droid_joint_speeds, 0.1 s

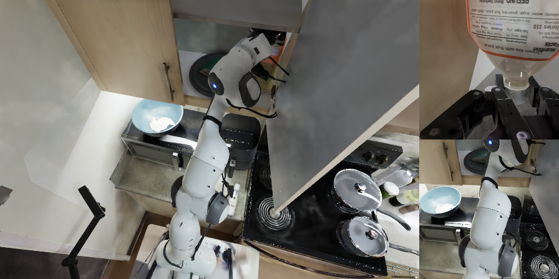R joints 1 18 -25 -49 -30 162 36, 722 -205 953, 85 -50 16, 51 86 -1, 30. Camera -28 -106 1320, 53 10 -84, 19 -98 0

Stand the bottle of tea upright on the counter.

[0.46, -0.61, -0.21, -0.78, -0.81, 0.08, 0.56, 1.00]
